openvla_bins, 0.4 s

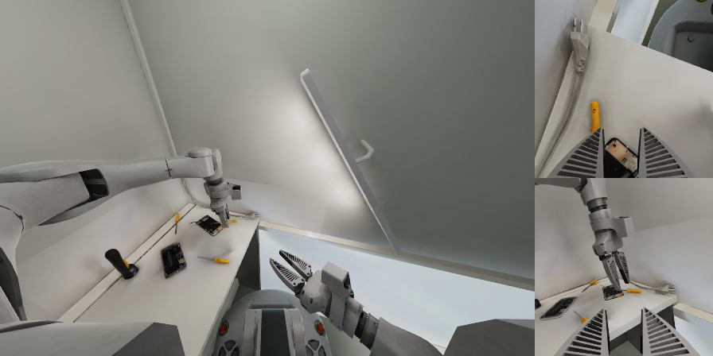R 36 265 492, -70 -23 67, 71 -19 68, 40. L -193 206 712, 3 81 58, 11 58 -81, 42. Base. Camera 597, 0 -86 -51

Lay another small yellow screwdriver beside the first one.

128 128 128 128 128 128 85 129 115 155 136 113 132 94 128 128 128
